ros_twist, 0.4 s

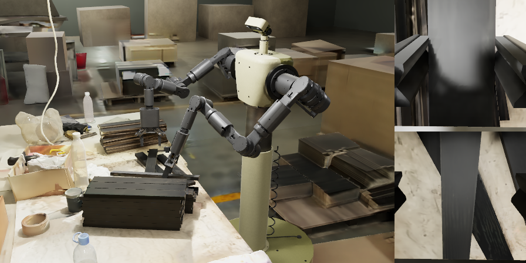R 516 -202 127, 1 1 -100, -96 29 0, 78. L 536 162 133, 42 6 -91, -47 -84 -28, 47. Camera 951 1673 903, -33 -88 -34, -94 35 0

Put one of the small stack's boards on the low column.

right_twist: {linear: {x: -0.004, y: -0.005, z: -0.028}, angular: {x: -0.01, y: 0.01, z: -0.01}}
right_gripper: {position: 0.078}
left_twist: {linear: {x: 0.014, y: 0.020, z: 0.000}, angular: {x: 0.03, y: 0.00, z: 0.10}}
left_gripper: {position: 0.034}
